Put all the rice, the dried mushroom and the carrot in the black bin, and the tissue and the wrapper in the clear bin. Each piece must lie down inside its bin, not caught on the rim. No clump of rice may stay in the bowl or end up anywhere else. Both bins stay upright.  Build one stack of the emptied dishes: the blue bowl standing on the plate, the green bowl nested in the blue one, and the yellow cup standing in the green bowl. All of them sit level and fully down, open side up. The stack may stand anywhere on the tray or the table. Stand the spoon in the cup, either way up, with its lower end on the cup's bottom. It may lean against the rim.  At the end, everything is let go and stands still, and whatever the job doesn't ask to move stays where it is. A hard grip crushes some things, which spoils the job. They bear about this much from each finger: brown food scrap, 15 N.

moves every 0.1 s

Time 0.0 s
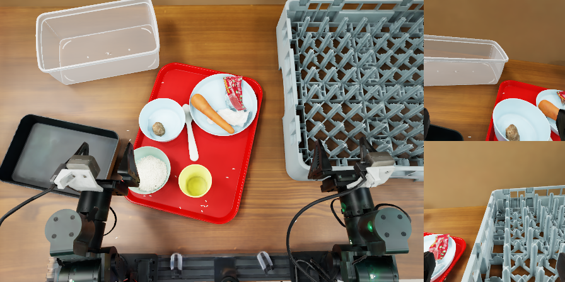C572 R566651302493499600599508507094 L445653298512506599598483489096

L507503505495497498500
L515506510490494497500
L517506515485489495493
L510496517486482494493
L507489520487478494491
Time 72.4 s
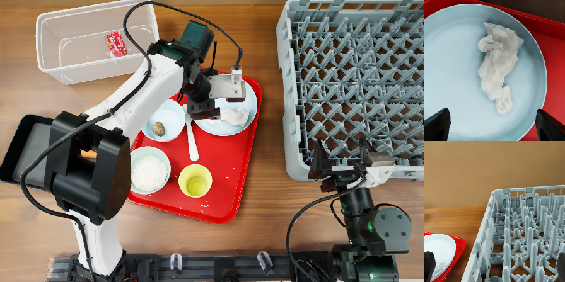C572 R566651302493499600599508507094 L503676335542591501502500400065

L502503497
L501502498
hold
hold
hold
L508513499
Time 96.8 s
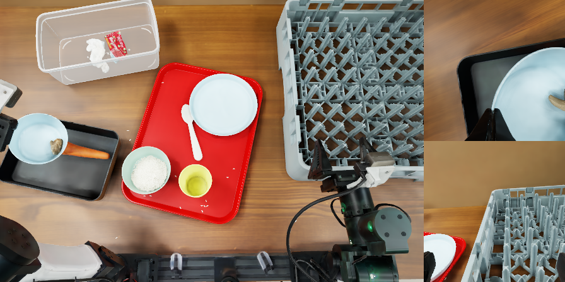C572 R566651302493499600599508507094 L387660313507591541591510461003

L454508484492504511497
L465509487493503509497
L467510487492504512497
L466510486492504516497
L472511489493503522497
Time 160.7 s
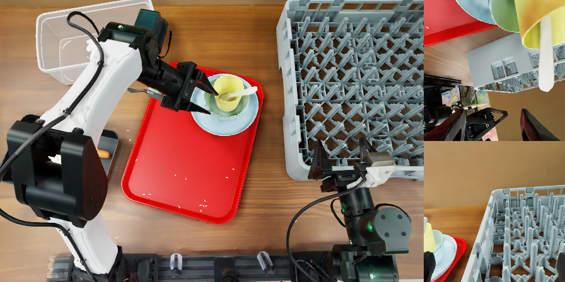C572 R566651302493499600599508507094 L500655319575566491534473590042

L486488488515507506500
L488489491513506505500
L488490491512505505500
L488489490512504505500
L489487492512504505500
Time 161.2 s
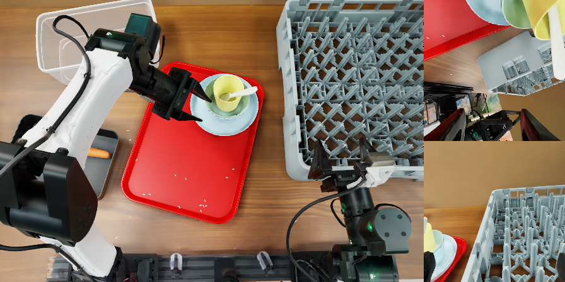C572 R566651302493499600599508507094 L496653315572569494540466585042

L491488493511503504500
L491490494509503504500
L491490494509503504500
L491490494509503504500
L492490495508503504500
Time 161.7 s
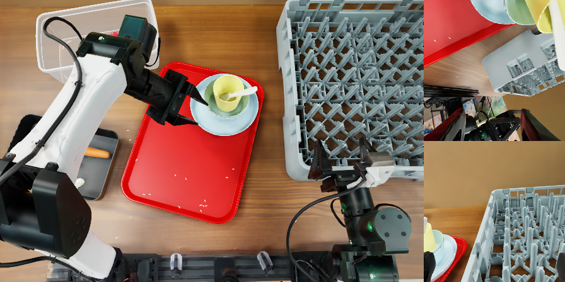C572 R566651302493499600599508507094 L494651312570571496543462582042

L494492497507502503500
L495493499507501503500
L496493500506501502500
L496493500506501502500
L496493501506501502500
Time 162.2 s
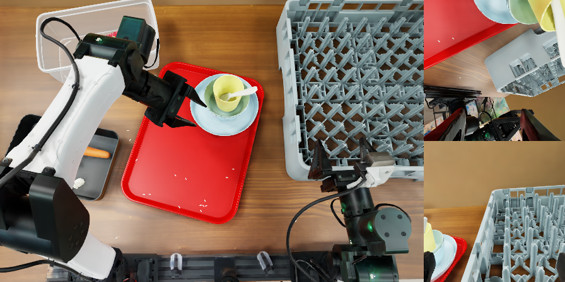C572 R566651302493499600599508507094 L493651311569572496545461581042

L497494500505501502500
L498496500503500501500
hold
hold
hold
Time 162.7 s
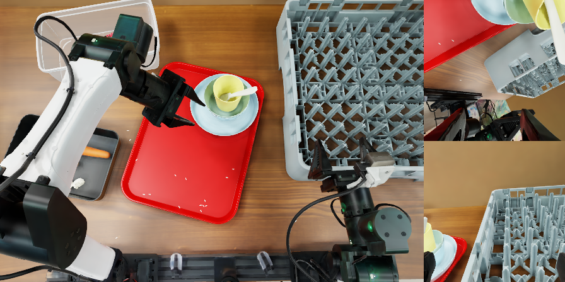C572 R566651302493499600599508507094 L492650311569573498546459579042

hold
hold
hold
hold
hold
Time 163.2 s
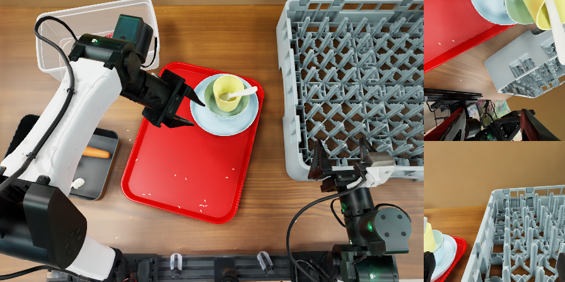C572 R566651302493499600599508507094 L492650311568573498546459579042

hold
hold
hold
hold
hold
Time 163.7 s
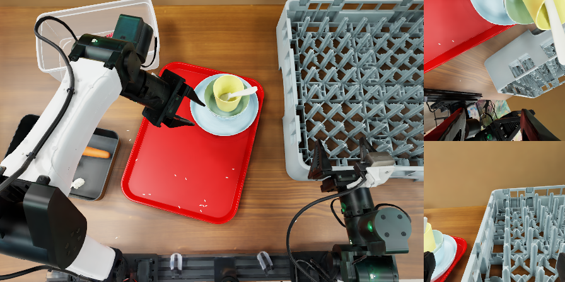C572 R566651302493499600599508507094 L492650311569573498546459579042

done
